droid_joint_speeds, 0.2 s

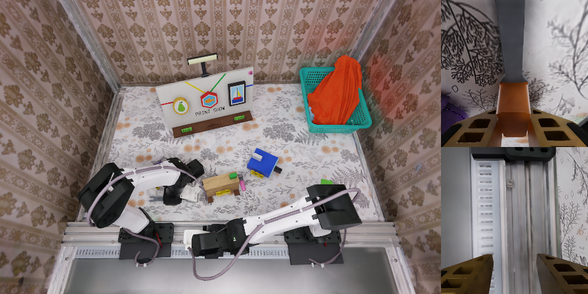R joints 99 97 59 -28 13 7, -35 78 73, 14 45 -88, 99 -2 15, 37. L joints -48 85 38 -58 -14 43, 133 227 21, -1 34 -94, -100 -1 0, 18. Camera -165 4 949, 49 2 -87, 0 -100 -3

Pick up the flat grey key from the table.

[0.00, 0.00, 0.00, 0.00, 0.00, 0.00, 0.59, 0.01, 0.00, 0.01, -0.01, 0.00, 0.01, 0.97]
